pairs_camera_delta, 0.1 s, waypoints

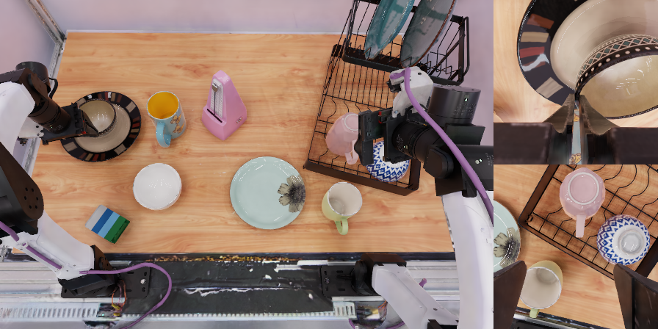R 269 -49 653, -18 -35 92, 97 -24 9, 85. L -400 -81 823, -3 28 96, -26 -93 26, 5. Camera 819, 2 -37 -93

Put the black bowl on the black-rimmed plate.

R: position x=+0 y=+0 z=+0 rotation rx=-0.5 ry=+0.1 rz=+0.3 grip=+1 | L: position x=-1 y=+0 z=+0 rotation rx=-0.3 ry=+0.3 rz=+0.8 grip=-5
